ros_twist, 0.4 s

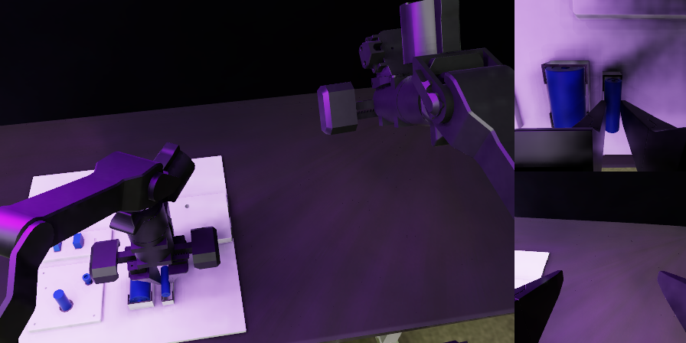R 349 -249 281, 78 2 -63, 2 -100 -1, 85. L 264 86 43, -1 0 -100, -5 -100 0, 11. Camera -121 13 706, 65 -14 -75, -21 -98 0

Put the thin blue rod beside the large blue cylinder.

right_twist: {linear: {x: 0.000, y: 0.000, z: 0.000}, angular: {x: 0.00, y: 0.00, z: 0.00}}
right_gripper: {position: 0.085}
left_twist: {linear: {x: 0.000, y: 0.000, z: -0.025}, angular: {x: 0.00, y: 0.00, z: 0.00}}
left_gripper: {position: 0.000}
